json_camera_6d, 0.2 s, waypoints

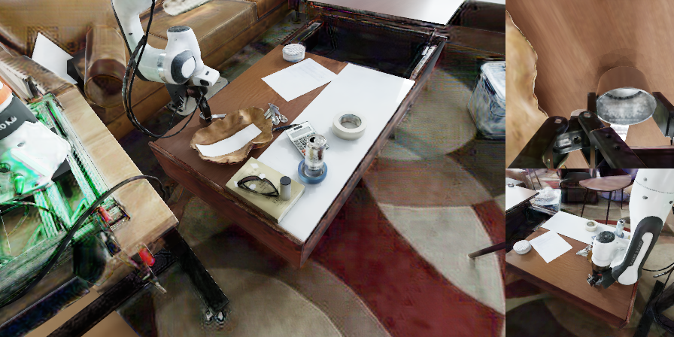R -187 -209 1069, 10 62 78, -41 -69 60, 52. Camera 725, -11 -62 -78
{"arm": {"position": [-0.187, -0.209, 1.069], "rotation": [-0.906, 0.380, -0.188, -0.413, -0.688, 0.596], "gripper": 0.052}}

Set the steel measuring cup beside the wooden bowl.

{"arm": {"position": [-0.188, -0.208, 1.071], "rotation": [-0.908, 0.378, -0.183, -0.407, -0.686, 0.603], "gripper": 0.012}}
